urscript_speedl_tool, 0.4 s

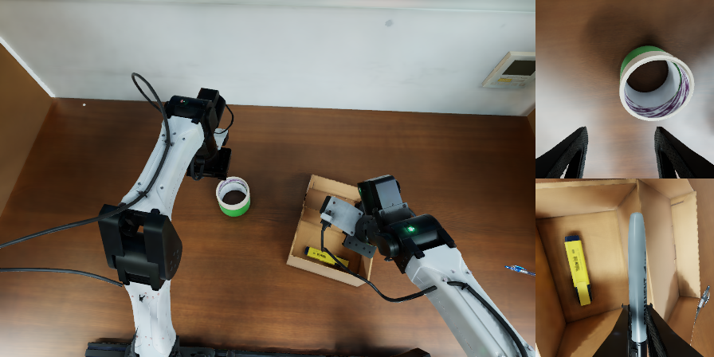R 190 686 222, -12 92 38, 43 -30 85, 12. L -135 698 356, 0 100 -1, 99 0 -13, 50. Camera 848, 0 89 45, 100 0 0

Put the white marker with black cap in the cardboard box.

speedl(in_tool([0.010, -0.013, 0.033, -0.02, 0.02, -0.03]), a=5) # right
rq_move(234) # right
speedl(in_tool([0.000, 0.000, 0.000, 0.00, 0.00, 0.00]), a=5) # left
rq_move(121) # left
